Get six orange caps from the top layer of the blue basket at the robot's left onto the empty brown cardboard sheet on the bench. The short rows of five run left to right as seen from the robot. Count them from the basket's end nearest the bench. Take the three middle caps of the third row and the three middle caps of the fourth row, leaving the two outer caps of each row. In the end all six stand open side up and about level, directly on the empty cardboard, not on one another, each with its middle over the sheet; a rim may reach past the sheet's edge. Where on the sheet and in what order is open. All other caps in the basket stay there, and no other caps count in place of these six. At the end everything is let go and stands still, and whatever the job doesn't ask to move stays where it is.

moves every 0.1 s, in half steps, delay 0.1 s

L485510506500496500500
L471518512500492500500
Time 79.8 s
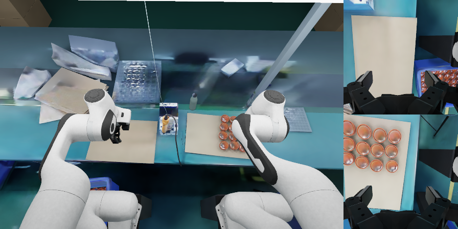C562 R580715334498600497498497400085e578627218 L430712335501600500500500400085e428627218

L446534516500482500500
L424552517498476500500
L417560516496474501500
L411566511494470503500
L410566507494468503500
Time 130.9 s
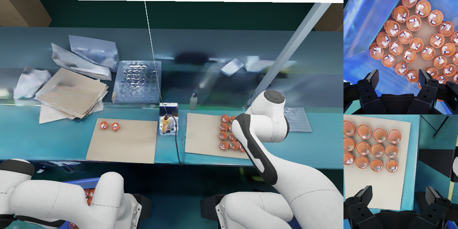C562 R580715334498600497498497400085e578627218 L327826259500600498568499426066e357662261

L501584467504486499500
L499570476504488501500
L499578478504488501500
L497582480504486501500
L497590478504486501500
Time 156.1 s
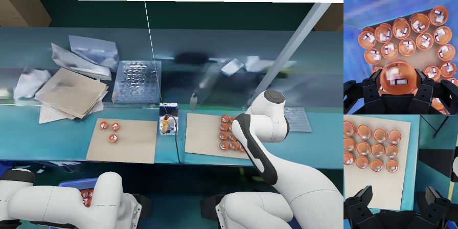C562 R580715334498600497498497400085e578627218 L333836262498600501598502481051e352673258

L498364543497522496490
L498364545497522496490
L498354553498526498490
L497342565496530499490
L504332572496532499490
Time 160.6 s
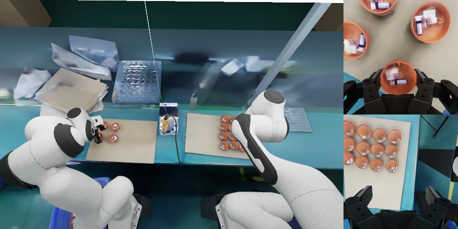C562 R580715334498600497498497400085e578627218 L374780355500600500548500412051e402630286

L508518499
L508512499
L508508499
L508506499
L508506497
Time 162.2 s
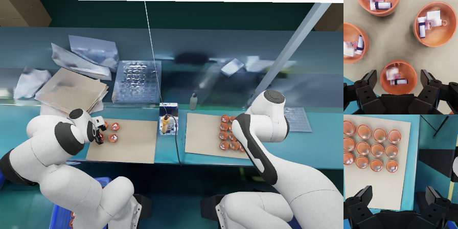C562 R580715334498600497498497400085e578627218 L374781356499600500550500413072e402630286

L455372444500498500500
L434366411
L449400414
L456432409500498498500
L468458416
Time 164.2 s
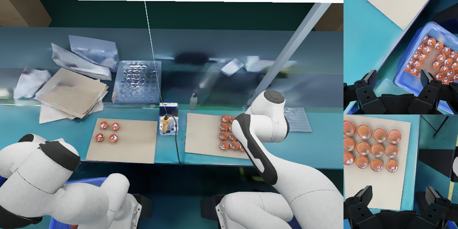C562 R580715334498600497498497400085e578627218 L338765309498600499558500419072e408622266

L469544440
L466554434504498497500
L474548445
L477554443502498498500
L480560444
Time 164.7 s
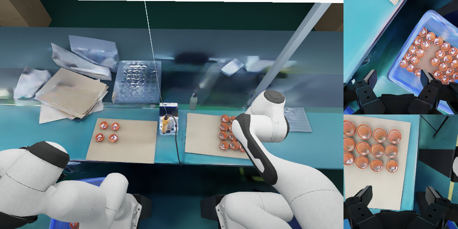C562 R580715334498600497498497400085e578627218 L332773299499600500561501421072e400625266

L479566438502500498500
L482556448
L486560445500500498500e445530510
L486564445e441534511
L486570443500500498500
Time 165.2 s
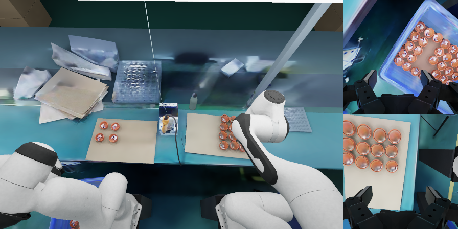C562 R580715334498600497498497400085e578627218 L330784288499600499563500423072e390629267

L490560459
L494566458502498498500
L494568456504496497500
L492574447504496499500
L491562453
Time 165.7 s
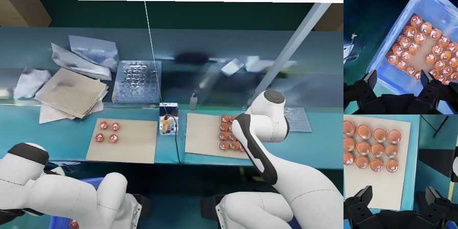C562 R580715334498600497498497400085e578627218 L331796279499600499565500424072e380636267

L493566453504496499500
L497568452
L500574447504496497500
L500562456
L501564453502496498500
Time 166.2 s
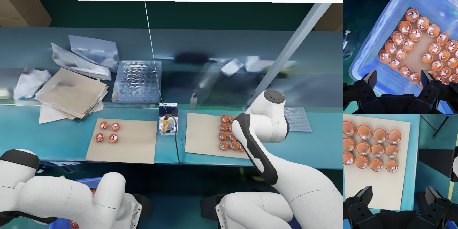C562 R580715334498600497498497400085e578627218 L333808269500600499567500426072e370644264

L501566453502496500500
L504572447
L503560453502498500500
L506566447502498500500
L506568445502498500500
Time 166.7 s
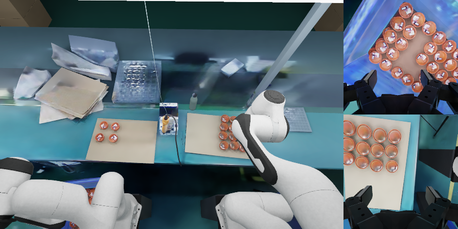C562 R580715334498600497498497400085e578627218 L336819261500600499570499428072e361654260

L507572438502498502500
L505562449
L507568449502500500500
L507572450502500500500
L506578447502500500500
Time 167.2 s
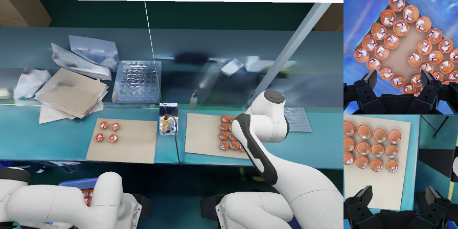C562 R580715334498600497498497400085e578627218 L340830251500600499572499430072e355666254

L504566455
L504574455502500502500
L502578457
L502588455502500502500
L499576464
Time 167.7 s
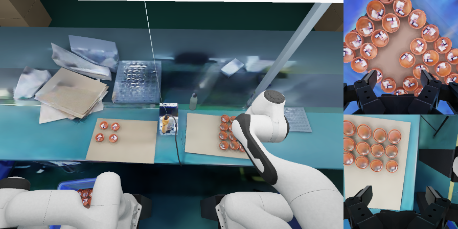C562 R580715334498600497498497400085e578627218 L344842243501600499573499432072e350678248

L497582468504500501500
L494588471
L492596471503500504500
L488582475
L487586482
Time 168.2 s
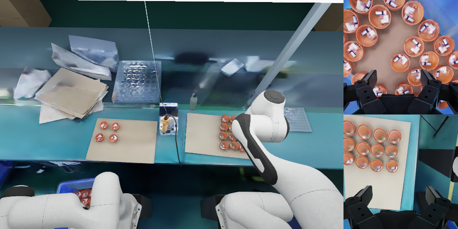C562 R580715334498600497498497400085e578627218 L347856238501600499575499433072e348693243

L486582486
L482576488
L480568489
L480558489
L480542491
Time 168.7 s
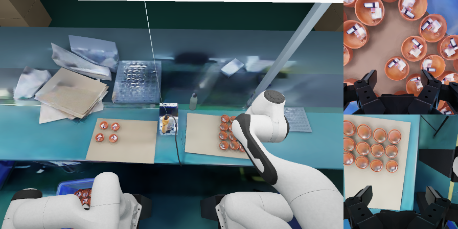C562 R580715334498600497498497400085e578627218 L348868237501600499574498433072e348705242

L478534491
L479528493
L479526493
L481526493
L481526495
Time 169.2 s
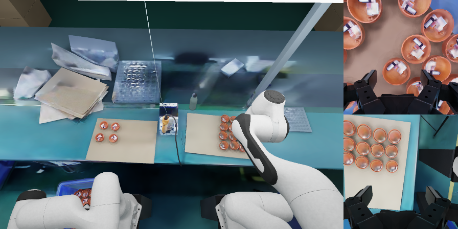C562 R580715334498600497498497400085e578627218 L348873237501600499574499433072e348710242

L481526495
L481524495
L481518495
L483514494
L483508494
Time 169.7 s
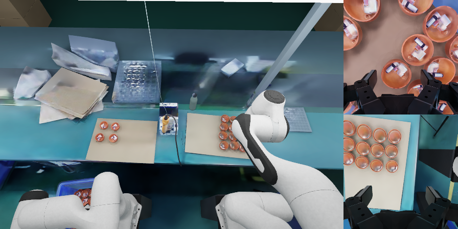C562 R580715334498600497498497400085e578627218 L348876237500600499574499433072e349713242

L481506495
L481504495
L481504495
L485504496
L492504501
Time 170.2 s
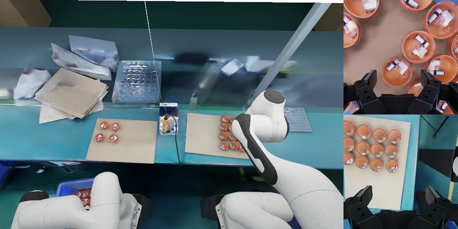C562 R580715334498600497498497400085e578627218 L346876235499600499574500432072e349714241

L497504505
L501502506
L501502506
hold
hold
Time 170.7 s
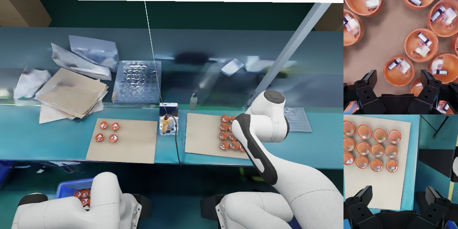C562 R580715334498600497498497400085e578627218 L345877236499600500574501433072e349714239

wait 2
L498508498
L495516497
L495526497
L497534496
L500536498
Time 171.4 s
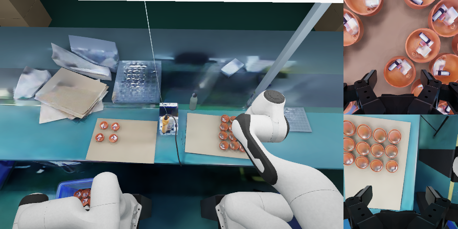C562 R580715334498600497498497400085e578627218 L345879236500600500574500432072e350716239

L502534500
L500524500
L498514498
L496506499
L496502499
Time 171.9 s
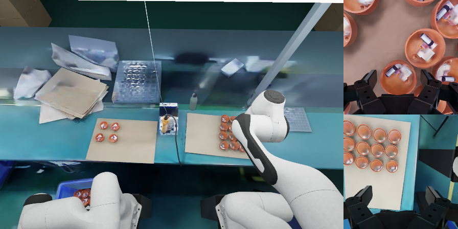C562 R580715334498600497498497400085e578627218 L345883236500600500574500432072e350720239

L496500499
hold
L500500498500498500460
L500500498500498500460
L500500498500498500460
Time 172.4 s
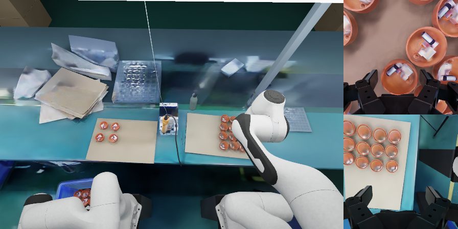C562 R580715334498600497498497400085e578627218 L345883236500600500574501432055e351720239

L500500500500498500460
L500482500500498500460
L500464500500498500460
L500424500500498500460
L500386502
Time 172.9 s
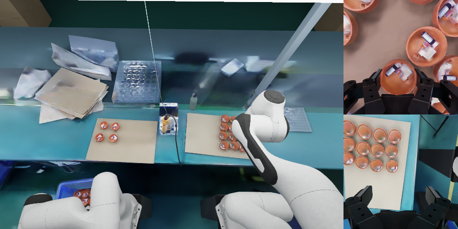C562 R580715334498600497498497400085e578627218 L344883236499600500574501432051e350717239

L501342510
L504312516
L510344515
L513340531
L514340542
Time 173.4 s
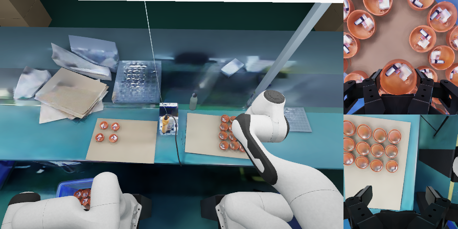C562 R580715334498600497498497400085e578627218 L341861237498600500574502432051e348699240

L511334563
L514368553
L511364561499498494490
L508362570497498494490
L504354582497496496490
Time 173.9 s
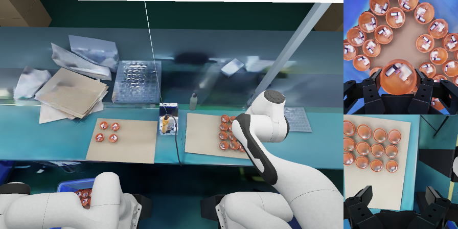C562 R580715334498600497498497400085e578627218 L339841247498600501573502431051e351677248

L502346597
L509378574
L511378575
L515378575
L514368585
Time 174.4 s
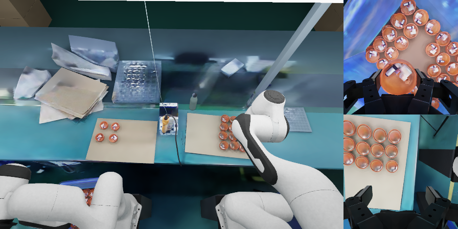C562 R580715334498600497498497400085e578627218 L335821262499600501573502431051e361656260

L516356595
L521346600
L526380571
L536380564
L541380559
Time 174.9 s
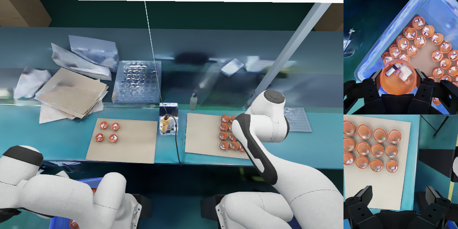C562 R580715334498600497498497400085e578627218 L333800281499600501572501431051e378639268

L548370564
L554358577
L569354585
L583356587
L603372580
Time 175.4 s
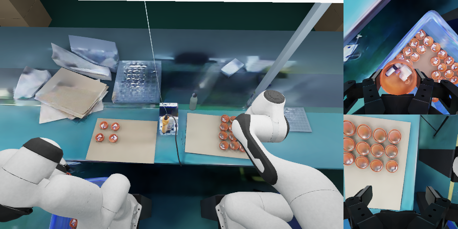C562 R580715334498600497498497400085e578627218 L338778297500600500574500432051e399626268

L616388574
L620416559
L616440548
L609458539
L586474520
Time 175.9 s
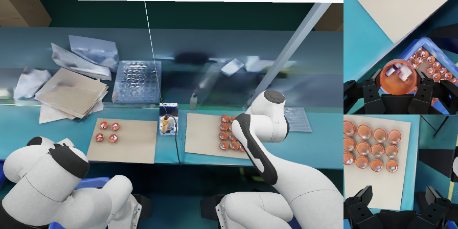C562 R580715334498600497498497400085e578627218 L354762312500600500574501432051e419620261

L584482520
L588486522
L599488530
L588490524
L592494523
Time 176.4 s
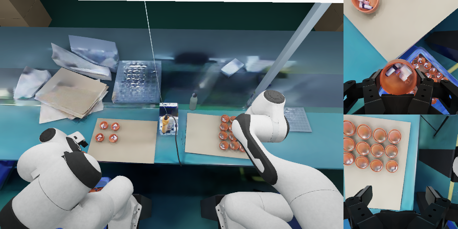C562 R580715334498600497498497400085e578627218 L367760320499600499573500432051e426619259

L594500521
L600504524
L585506516
L583518516
L581528516
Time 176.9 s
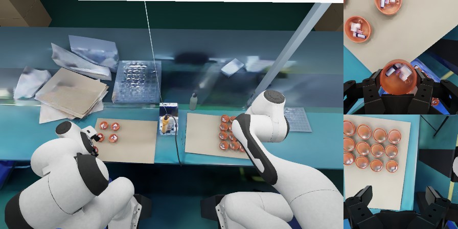C562 R580715334498600497498497400085e578627218 L380761327499600499573500431051e429619260

L584542520
L571540514
L560558509
L545568504
L536574501
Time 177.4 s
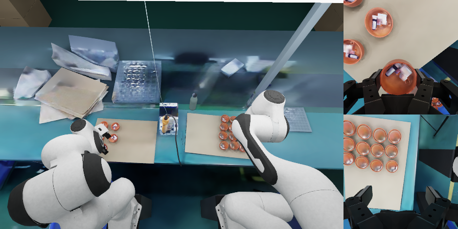C562 R580715334498600497498497400085e578627218 L391766332498600500573502432051e428619264

L532574497
L526566496
L517546493
L509536493
L503530493
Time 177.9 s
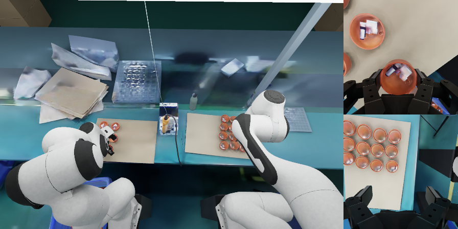C562 R580715334498600497498497400085e578627218 L395776333499600500574500432051e420621273

L501528494
L501528494
L501530494
L499532494
L499530494
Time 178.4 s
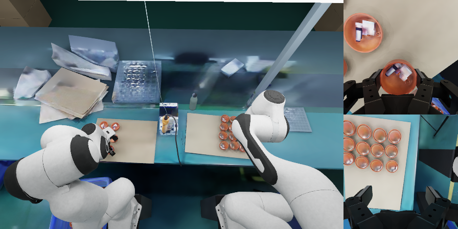C562 R580715334498600497498497400085e578627218 L395779333499600500574501432051e417623276

L501524494
L503518493
L505512495
L505508495
L505508493
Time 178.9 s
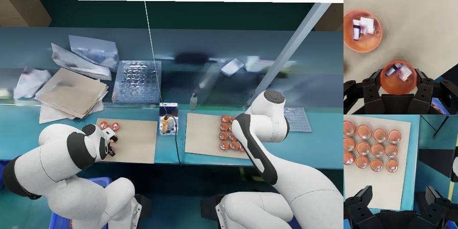C562 R580715334498600497498497400085e578627218 L395781333499600500574501433051e414624278

L505508493
L505506493
L505504493
L505502495
L503498495
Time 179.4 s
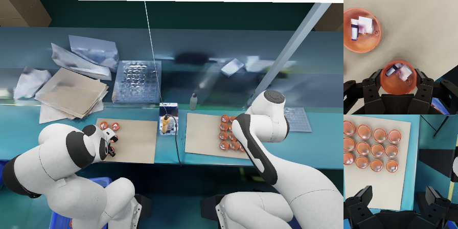C562 R580715334498600497498497400085e578627218 L395782333499600500574500433051e413624279

L503498495
L502498498500500500521
L500500500500500500521
L500482500500500500521
L498466500500500500514
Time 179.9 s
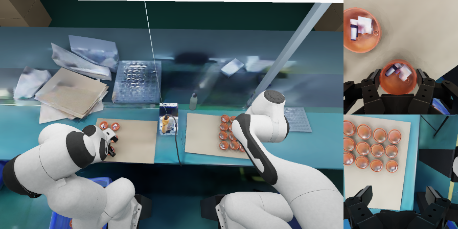C562 R580715334498600497498497400085e578627218 L395782333499600500574500433069e415624278

L487430496
L474396486
L437374467500494502500
L410364450501484504500
L400390438503478504500
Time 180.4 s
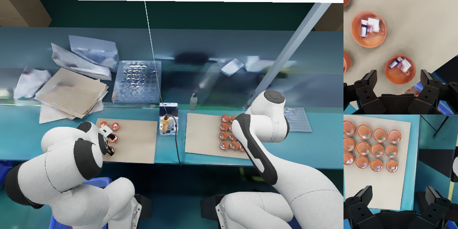C562 R580715334498600497498497400085e578627218 L391770332501600499577499436072e423621269

L401422434502478502500
L412450434502478500500
L440474452502486498500
L441486454499486496500
L437492455499484496500
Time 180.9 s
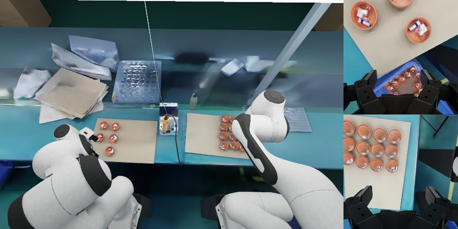C562 R580715334498600497498497400085e578627218 L375761322498600500585501448072e430619258

L424492448500480498500
L435492457500486498500
L429500456500486498500
L425508458500484498500
L416514454500480498500
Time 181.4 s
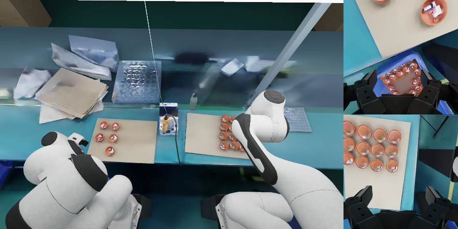C562 R580715334498600497498497400085e578627218 L365761313499600500592501460072e428619258

L428516464500486498500
L428526462498482498500
L429536460498480498500
L425542454500476498500
L436536463499480496500
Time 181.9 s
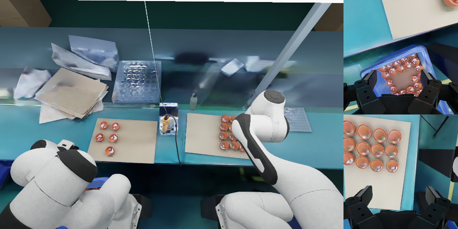C562 R580715334498600497498497400085e578627218 L354765305498600500596502472072e421619260

L440546460499478496500
L443552458500476498500
L442562452500472498500
L452552461500478498500
L458558460500478498500
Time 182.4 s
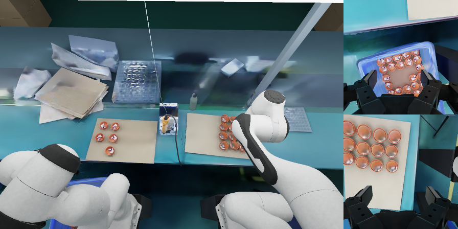C562 R580715334498600497498497400085e578627218 L346774296499600500599501488072e409622264

L459564457500476498500
L461572451500472500500
L466560460498478498500
L472566458498476498500
L474570457500474498500
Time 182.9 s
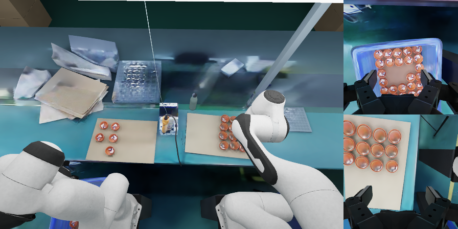C562 R580715334498600497498497400085e578627218 L343784287500600499600500503072e396627267

L475576453500470500500
L478564461502476500500
L483568456502474500500
L485572456502470500500
L489578451502466500500
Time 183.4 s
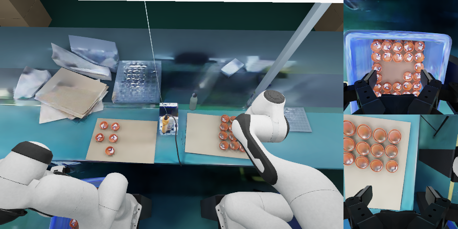C562 R580715334498600497498497400085e578627218 L343796279499600499598501518072e384634268

L489564465502474498500
L493568465502474498500
L495570462502470500500
L498576456502466500500
L499564464504472499500
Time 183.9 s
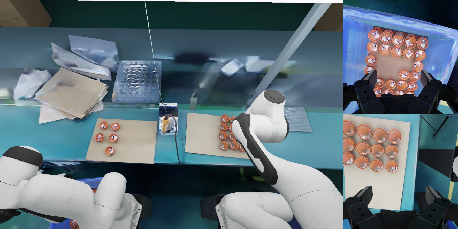C562 R580715334498600497498497400085e578627218 L345807270500600498594501533072e372643266

L502568459504474499500
L502570457504472499500
L505576451502468502500
L500564462502474502500
L504568461502474502500
